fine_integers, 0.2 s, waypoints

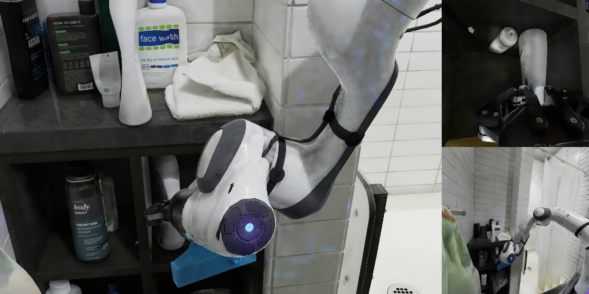R 668 340 96, 88 9 -47, -11 99 -1, 15. Camera -39 474 599, 84 -28 -47, -31 -95 0
66773,33958,9571,-1231,20593,542,1466

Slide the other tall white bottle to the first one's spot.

61826,35060,9995,-1078,20564,539,10
